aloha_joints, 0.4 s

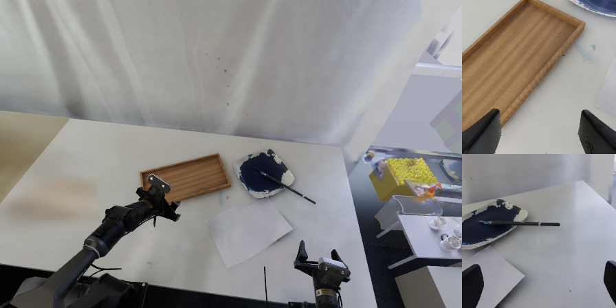R joints -12 -1 2 2 19 7, 179 -306 156, 96 -6 -28, -10 -98 -15, 100. L joints -18 59 -37 -13 27 23, 282 200 193, 65 -24 -72, -45 -88 -12, 62. Camera -81 -26 922, 63 4 -78, 10 -99 3
[-0.314, 1.031, -0.652, -0.224, 0.465, 0.399, 0.62, -0.205, -0.016, 0.036, 0.034, 0.332, 0.121, 1.00]

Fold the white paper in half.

[-0.412, 1.291, -0.835, -0.302, 0.488, 0.509, 0.55, -0.205, -0.016, 0.036, 0.034, 0.332, 0.121, 1.00]
